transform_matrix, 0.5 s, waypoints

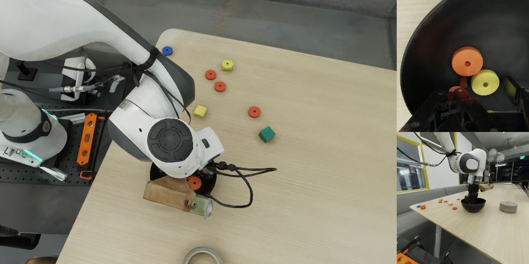R 491 -95 19, 4 20 -98, -98 21 0, 49. Camera 536 -342 731, -4 46 -89, 100 9 0
matrix: -0.202 -0.979 0.042 0.491 -0.959 0.206 0.197 -0.095 -0.201 -0.001 -0.980 0.019; gripper: 0.049

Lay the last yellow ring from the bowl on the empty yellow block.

matrix: -0.202 -0.978 0.043 0.491 -0.959 0.206 0.196 -0.096 -0.201 -0.001 -0.980 0.019; gripper: 0.006
